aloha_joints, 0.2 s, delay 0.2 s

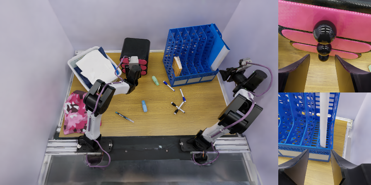R joints -43 92 54 24 -58 -14, 400 -485 216, 95 27 -13, 28 -96 4, 42. L joints -34 117 68 27 -34 -15, 494 76 101, 95 3 -32, 4 -100 3, 49. Camera -170 42 962, 49 0 -87, -1 -100 0
[-0.600, 2.049, 1.187, 0.470, -0.591, -0.262, 0.58, -0.755, 1.604, 0.944, 0.419, -1.016, -0.248, 0.50]

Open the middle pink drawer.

[-0.575, 2.106, 1.262, 0.468, -0.548, -0.231, 0.20, -0.755, 1.604, 0.944, 0.419, -1.016, -0.248, 0.50]
